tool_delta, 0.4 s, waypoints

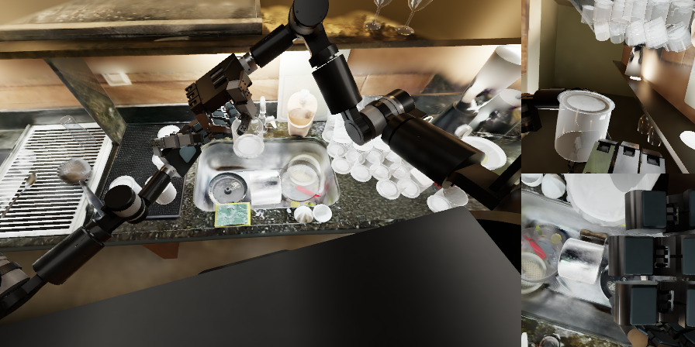R -65 458 431, 44 90 -2, 85 -42 -32, 0, tips -114 -75 122, -84 -79 106, -54 -87 105, -34 -107 98. L -149 503 459, 86 -40 -32, 51 58 63, 114, tips -110 44 143, -161 174 130, -135 196 128, -107 212 121. Base. Head -14 57. Camera 767, 0 84 54, 100 0 0

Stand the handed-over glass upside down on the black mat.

R504500500500500501500t501500500i500499500r500500500 L519509515524481494500t500500500i500500500m500500500r500500500 B500500500 E500500
